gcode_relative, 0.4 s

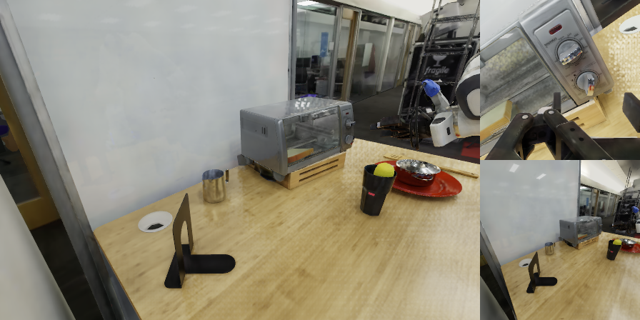R 603 -284 172, 94 -5 -34, -22 -84 -50, 66. Camera 306 563 419, 71 -57 -41, -63 -77 -3

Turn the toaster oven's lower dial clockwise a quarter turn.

G91 G1 X-0.3 Y-0.1 Z0.0 A0.0 B0.0 C0.0 S66.2
